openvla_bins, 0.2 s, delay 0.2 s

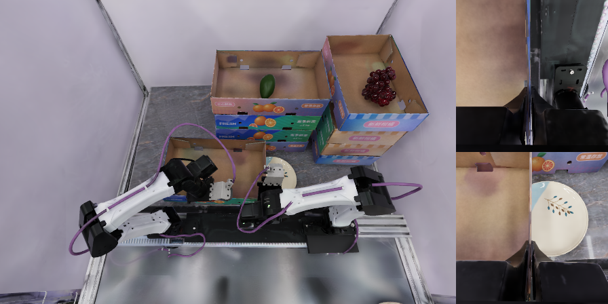R 143 126 859, 6 -52 85, 100 5 -5, 4. L -104 173 855, 29 47 83, -6 88 -47, 4. Camera 955, -5 -49 -87

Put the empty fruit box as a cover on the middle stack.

128 128 128 128 128 128 0 127 129 127 127 129 128 0
